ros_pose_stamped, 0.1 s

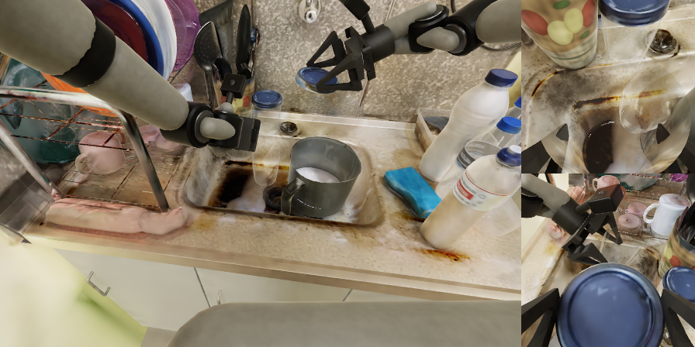R 556 -59 239, -5 88 -47, 100 7 3, 84. L 555 101 97, 75 -22 -62, -28 -96 -1, 72. Base. Camera 65 60 462, 70 -2 -72, -1 -100 1
right_pose: {position: {x: 0.5562, y: -0.0586, z: 0.2389}, orientation: {x: -0.578, y: -0.633, z: -0.360, w: 0.368}}
right_gripper: {position: 0.0838}
left_pose: {position: {x: 0.5547, y: 0.1013, z: 0.0970}, orientation: {x: 0.891, y: -0.131, z: 0.432, w: 0.058}}
left_gripper: {position: 0.0718}
base: {forward: 0.0000, left: 0.0000, turn_left: 0.000}

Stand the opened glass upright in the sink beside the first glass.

right_pose: {position: {x: 0.5563, y: -0.0587, z: 0.2389}, orientation: {x: -0.578, y: -0.633, z: -0.360, w: 0.368}}
right_gripper: {position: 0.0681}
left_pose: {position: {x: 0.5565, y: 0.1012, z: 0.0983}, orientation: {x: 0.888, y: -0.128, z: 0.437, w: 0.059}}
left_gripper: {position: 0.0546}
base: {forward: 0.0000, left: 0.0000, turn_left: 0.001}
